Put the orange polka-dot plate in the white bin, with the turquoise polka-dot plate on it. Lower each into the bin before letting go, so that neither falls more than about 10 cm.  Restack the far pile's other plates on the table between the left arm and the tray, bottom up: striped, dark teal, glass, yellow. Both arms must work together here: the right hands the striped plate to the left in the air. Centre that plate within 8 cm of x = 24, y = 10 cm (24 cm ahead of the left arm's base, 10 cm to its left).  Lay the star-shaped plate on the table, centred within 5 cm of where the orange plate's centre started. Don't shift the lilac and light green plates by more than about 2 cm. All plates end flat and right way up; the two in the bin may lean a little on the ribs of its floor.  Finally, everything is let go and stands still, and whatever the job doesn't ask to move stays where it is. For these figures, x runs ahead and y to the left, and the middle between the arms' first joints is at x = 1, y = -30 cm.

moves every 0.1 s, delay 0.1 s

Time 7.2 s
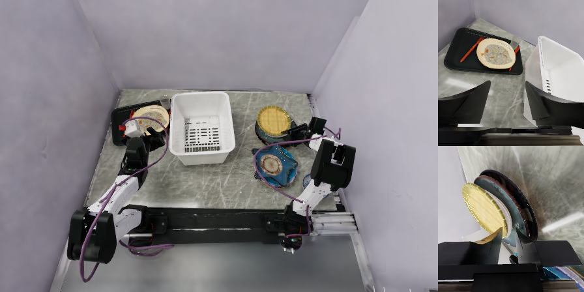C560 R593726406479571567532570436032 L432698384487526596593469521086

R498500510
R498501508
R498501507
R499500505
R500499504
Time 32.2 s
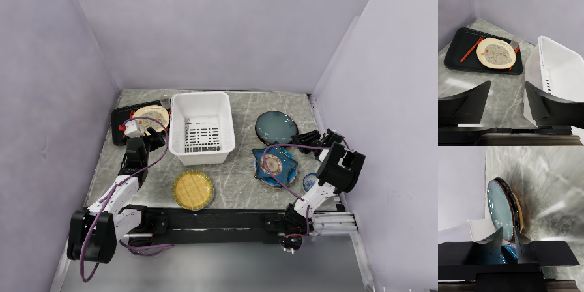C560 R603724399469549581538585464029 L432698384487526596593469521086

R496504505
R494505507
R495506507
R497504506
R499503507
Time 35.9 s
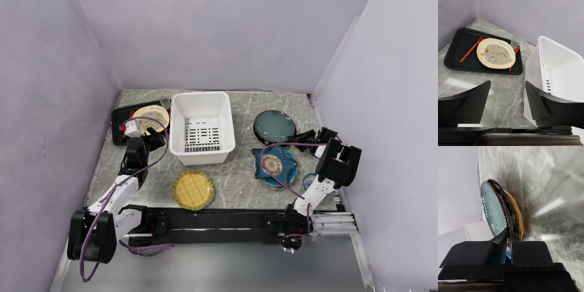C560 R600727404469554578538582458005 L432698384487526596593469521086

R500459506507499500496
R498464505508498501496
R497465506510497500496
R497464507511497500496
R497464507511497500496
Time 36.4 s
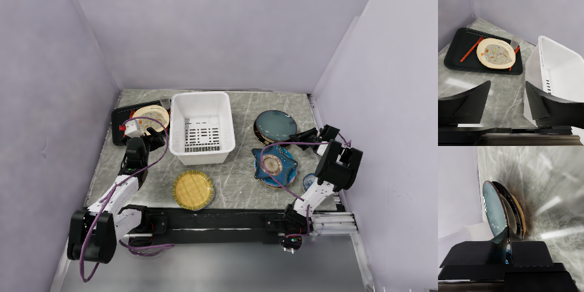C560 R601725403471557577537580454005 L432698384487526596593469521086

R497464507511497500496
R497466508511497500496
R497472507510497501496
R497481506507497502496
R497490504504497503496
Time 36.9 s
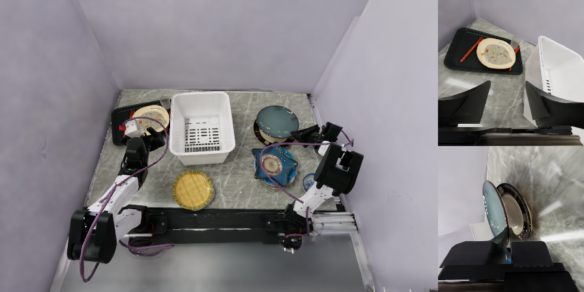C560 R601718404471553580539582459005 L432698384487526596593469521086

R498496502502498502496
R499499502
hold
R501502501
R501503500
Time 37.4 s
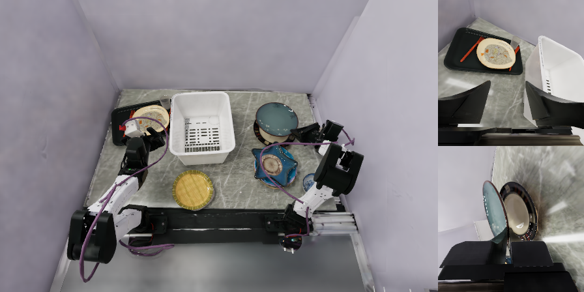C560 R600715405468549581539585464005 L432698384487526596593469521086

R501504500
R501504500
R501504500
R501504500
R501504500
R501503500
R498499498
R494494497500499500496
R485481492500497501496
R477469487500496501496
R463453480501494502496
R454441475502492502496
R447442471501491503496
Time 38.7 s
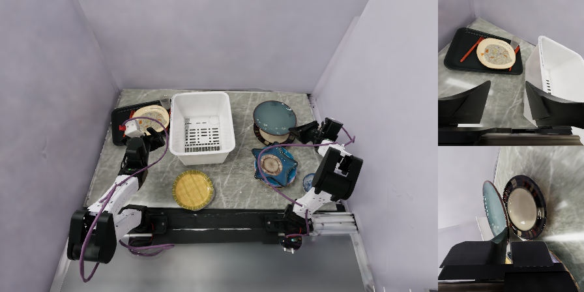C560 R594707403465548581540585467005 L432698384487526596593469521086

R445449467499491504496
R449464467496492505496
R455474468495493505496
R461479470495495504496
R474488478495498503496
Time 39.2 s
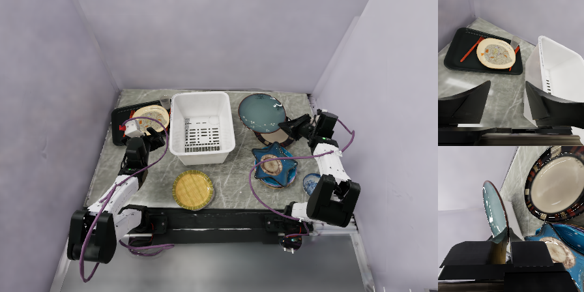C560 R575688394454543578542588477005 L432698384487526596593469521086

R474490477496498502496
R474491476496499501496
R469490472496499501496
R477494477497500500496
R478499475496501500496
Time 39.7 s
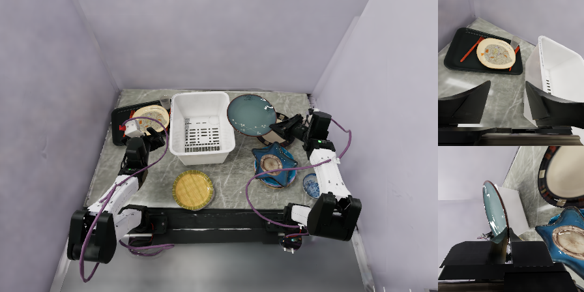C560 R562680386447541574542589481005 L432698384487526596593469521086

R480505474495502500496
R475509470494502500496
R481512475494502500496
R481512474494503500496
R484514476495504499496
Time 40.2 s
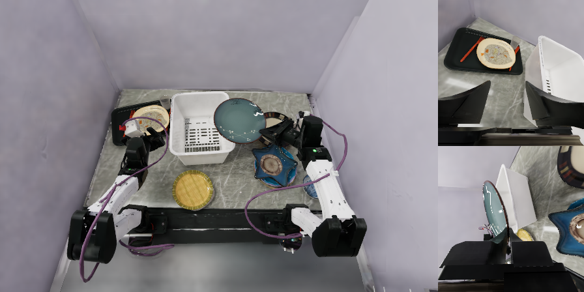C560 R550675376440539570541590486005 L432698384487526596593469521086

R480515472495505499496
R485515477495504498496
R486514477496505498496
R488516479496507498496
R485519475497508498496
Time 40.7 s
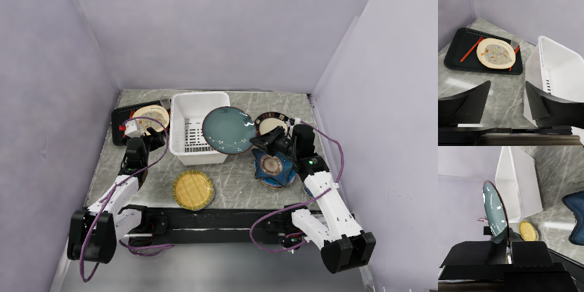C560 R539674365436539567541590487005 L432698384487526596593469521086

R489518480497507498496
R491517482498508498496
R492517485498509498496
R489518481499510497496
R493516486499509498496
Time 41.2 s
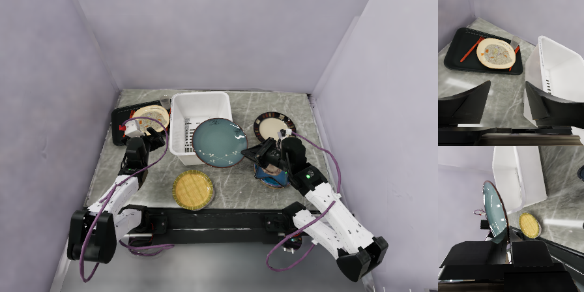C560 R530677352434540563541590486005 L432698384487526596593469521086

R494516487500510498496
R495517490501513498496
R491519486503514498496
R494515491503512498496
R496515494503513499496
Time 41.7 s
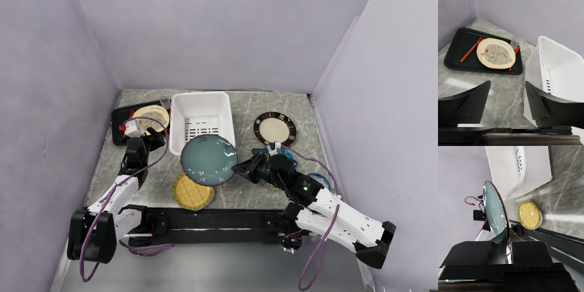C560 R520682337430543557544589487005 L432698384487526596593469521086

R497514498504516500496
R493516494505517501496
R494513497505515501496
R493514500505515502496
R493513505507518504496
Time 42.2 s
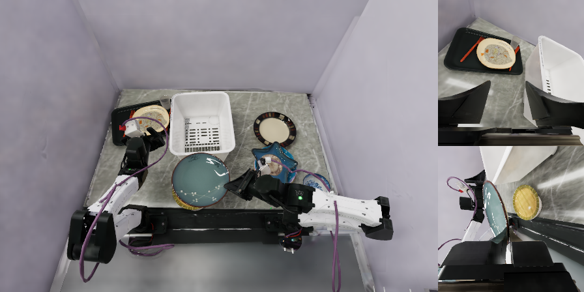C560 R514689324429547553548587488005 L432698384487526596593469521086

R489516501508518505496
R492509503508516506496
R492512508507515507496
R492515514508517508496
R490520516509518508496
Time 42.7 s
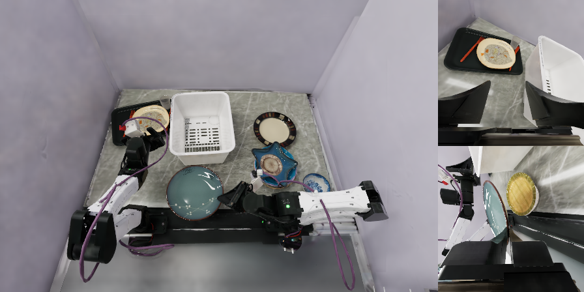C560 R508698316431549553550585487005 L432698384487526596593469521086

R490528517509516506496
R492530522508514507496
R495522528508514509496
R497520533508514510496
R499516534509513510496
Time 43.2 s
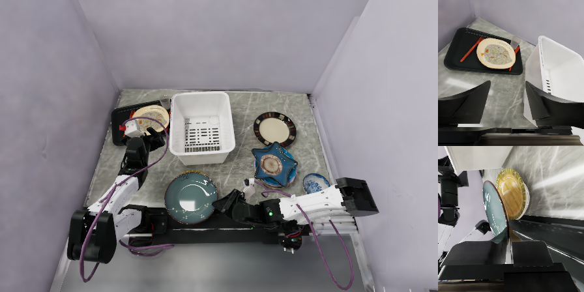C560 R504715315434550556552584486005 L432698384487526596593469521086

R499511531509512510496
R501509525509510508496
R502505520508508508496
R503502518508508508496
R506500519508509507496
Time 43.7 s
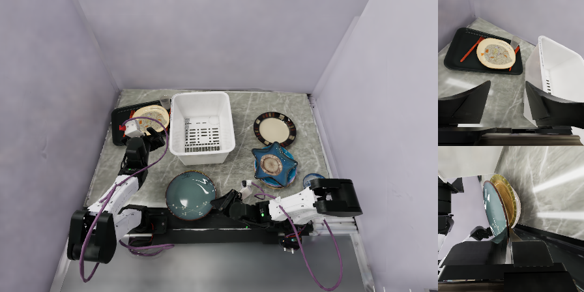C560 R502725319434548558549586485005 L432698384487526596593469521086

R507500519508509505496
R510501518508509504496
R511503518508509503496
R513505518508509502496
R514504518508509500496
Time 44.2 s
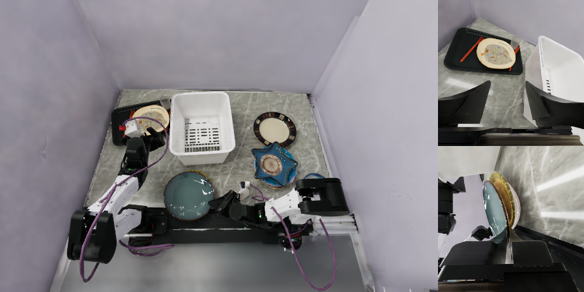C560 R500727319431544558544589485005 L432698384487526596593469521086

R515504518507509499496
R517506518507509498496
R517505518507509498496
R518505518508509497496
R518504518508509497496
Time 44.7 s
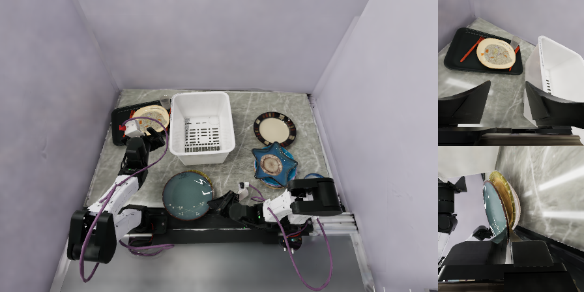C560 R499728319430542558541590484005 L432698384487526596593469521086

R519504518508510496496
R519504518507510497496
R519504518507510496496
R518504517507509496496
R515503517507509496496
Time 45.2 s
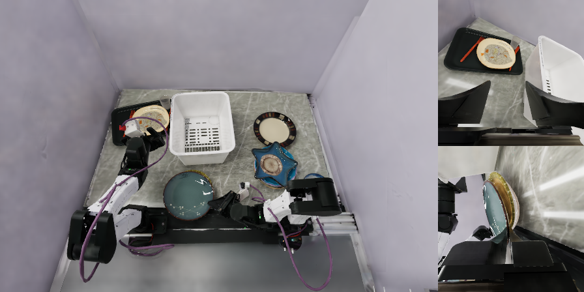C560 R500728319430542558541590485005 L432698384487526596593469521086

R513502516507509496496
R511502515506508496496
R509502512505507497496
R507502509503505498496
R504501505502503499496
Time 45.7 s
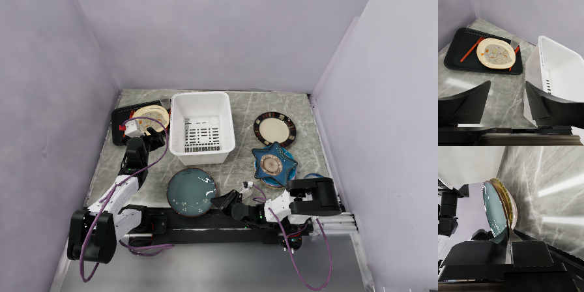C560 R503728323435540564542590487005 L432698384487526596593469521086

hold
R498499498
R497499497
R496499496
R497499496
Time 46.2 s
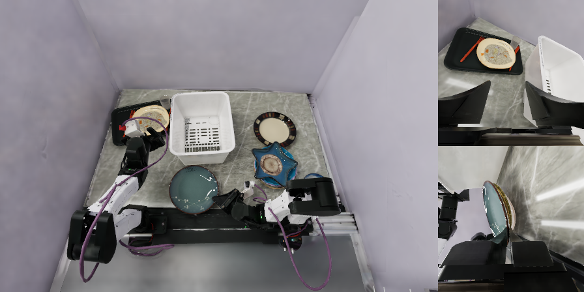C560 R504729325437540567543589488005 L432698384487526596593469521086

R497499496
R497499496
R497499497
R497499498
R497499498
R497499497
R497499497
R498499498
R498499498
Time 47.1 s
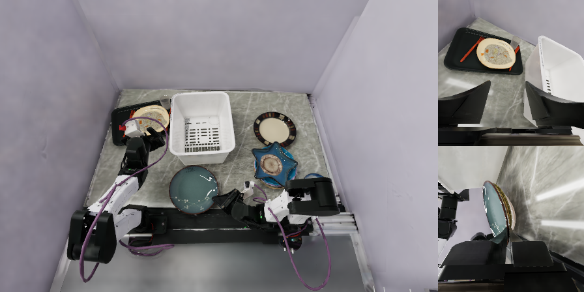C560 R504729324437540567543589488005 L432698384487526596593469521086

R498498498
R499499499499500500514
R500498500499500500511
R500499500499500500524
R504506499500500496514
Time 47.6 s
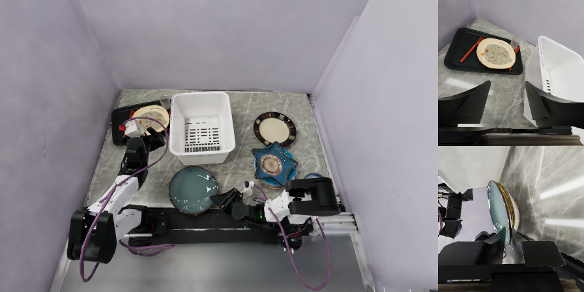C560 R503726324435537566538591486017 L432698384487526596593469521086

R508508498501500494511
R511509497501500493500
R516506495501500493500
R521504495501501493500
R528500496501501492500
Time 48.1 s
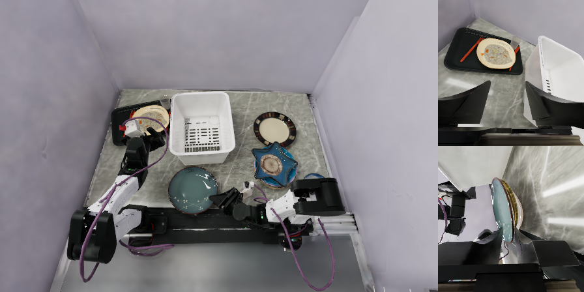C560 R502723322433536565536592486030 L432698384487526596593469521086

R534499499502502491500
R537492511502503489500
R538488520502504488500
R541492534502504483500
R540494543502502480500
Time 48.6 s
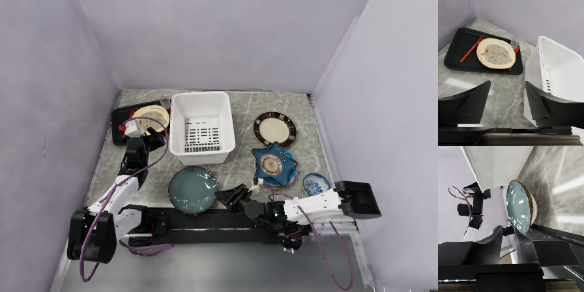C560 R509708324431528566525596485030 L432698384487526596593469521086

R537502541501499479500
R533511532500495479500
R528519522498492480500
R517521509497491482500
R518516509497491487500
